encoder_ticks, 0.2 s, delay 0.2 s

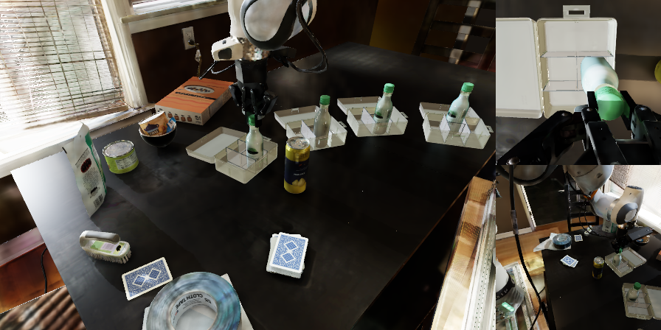R joints -33 33 27 -110 -22 138 -80, 618 -76 155, 0 0 -100, -100 3 0, 28. Camera 195 495 546, 49 -63 -60, -80 -60 -3
1674,2421,2359,792,1798,3619,1142,28

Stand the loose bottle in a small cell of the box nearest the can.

1675,2422,2359,792,1797,3620,1143,56
